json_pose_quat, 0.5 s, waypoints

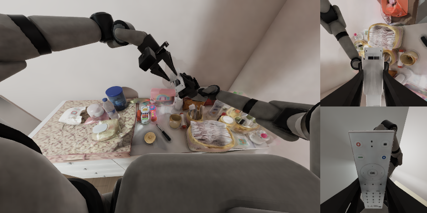R 427 -15 401, -17 68 71, 0 72 -69, 37. L 379 20 440, -21 -67 -71, 0 72 -69, 30. Base. Camera 65 60 604, 70 0 -72, 0 -100 1
{"right": {"position": [0.427, -0.015, 0.401], "rotation": [0.924, -0.372, -0.077, 0.033], "gripper": 0.037}, "left": {"position": [0.379, 0.020, 0.440], "rotation": [0.098, -0.039, -0.923, 0.369], "gripper": 0.030}, "base": [0.000, 0.000, 0.000]}

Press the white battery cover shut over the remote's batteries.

{"right": {"position": [0.427, -0.015, 0.402], "gripper": 0.000}, "left": {"position": [0.379, 0.012, 0.429], "rotation": [0.094, -0.033, -0.925, 0.368], "gripper": 0.000}}
